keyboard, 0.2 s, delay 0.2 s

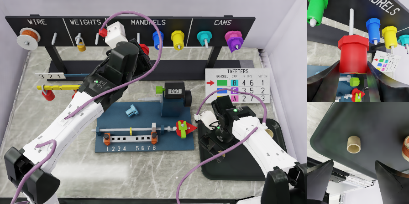R 283 875 255, 0 100 -1, 70 0 71, 85. L -29 641 487, 17 42 89, 86 -50 8, 50. Camera 951, 2 89 46, 100 -3 0

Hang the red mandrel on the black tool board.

L> f1 x42
